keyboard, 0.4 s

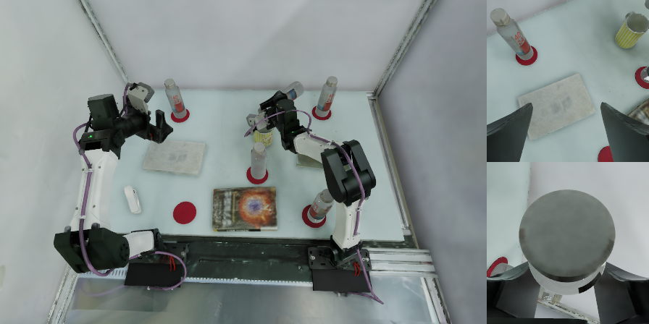R 113 768 714, -25 31 91, -25 -93 25, 58. L -290 661 531, 44 46 77, 87 0 -50, 87. Camera 950, -3 86 50, 100 3 0

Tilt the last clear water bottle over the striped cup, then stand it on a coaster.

R> a14 r13 s10 k9 e8 j32 x28
